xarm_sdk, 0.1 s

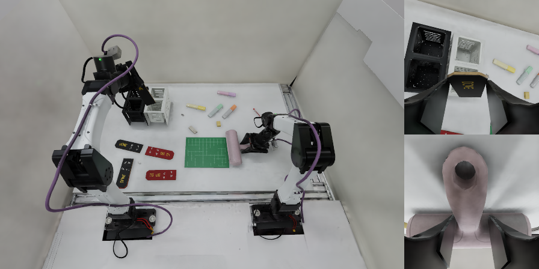R 308 -217 22, -2 35 -94, -100 -2 2, 42. L 501 273 296, 86 -13 -50, 4 -95 32, 49. Camera -110 19 852, 52 -3 -85, -4 -100 0
right.set_servo_cartesian([307.6, -216.5, 22.2, 179.0, 20.3, -89.5])
right.set_gripper_position(407)
left.set_servo_cartesian([500.9, 273.1, 296.2, 147.4, -53.7, 29.7])
left.set_gripper_position(473)

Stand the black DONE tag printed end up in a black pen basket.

right.set_servo_cartesian([307.7, -216.6, 22.2, 179.0, 20.3, -89.5])
left.set_servo_cartesian([527.4, 302.6, 309.1, 160.9, -64.0, 17.5])
left.set_gripper_position(370)
